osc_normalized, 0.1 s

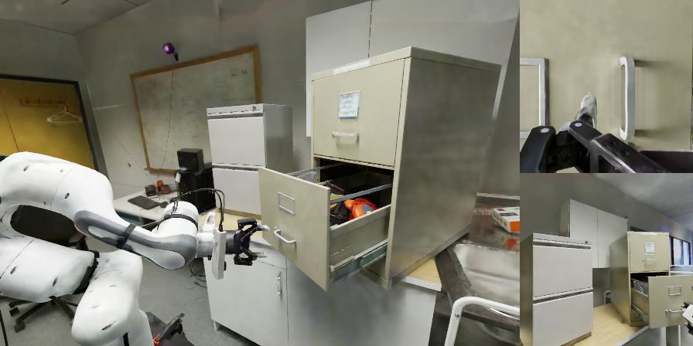R 363 -218 221, 71 -69 -17, -15 9 -98, 88. Camera -168 -561 608, 80 54 -24, 55 -83 -5

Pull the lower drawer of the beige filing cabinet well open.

[0.000, 0.000, 0.000, 0.000, 0.000, 0.000, -0.99]
